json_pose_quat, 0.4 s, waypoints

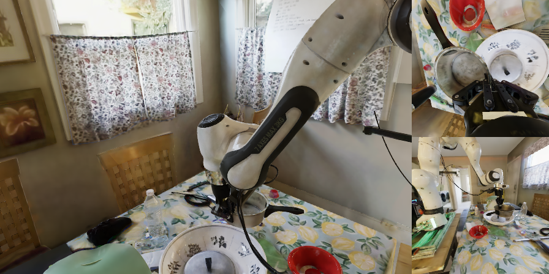R 548 39 189, 1 -20 -98, -3 98 -20, 8. Camera 160 553 707, 63 -69 -36, -75 -66 -6
{"arm": {"position": [0.548, 0.039, 0.189], "rotation": [0.005, -0.013, 0.995, -0.102], "gripper": 0.008}}

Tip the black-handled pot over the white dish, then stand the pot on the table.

{"arm": {"position": [0.563, 0.101, 0.199], "rotation": [0.001, -0.003, 0.998, -0.061], "gripper": 0.000}}
